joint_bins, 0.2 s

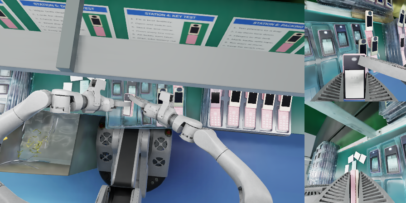R joints 19 -73 -127 -118 142 -17 0, 529 -28 199, 40 76 -51, 11 -59 -80, 16. L joints -4 59 91 -106 -162 42 43, 496 10 207, 14 -56 -81, -13 -83 55, 43. Camera 346 -137 1328, 15 2 -99, 9 -100 0

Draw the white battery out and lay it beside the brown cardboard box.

128 128 128 128 128 128 128 0 129 127 128 128 129 127 128 94
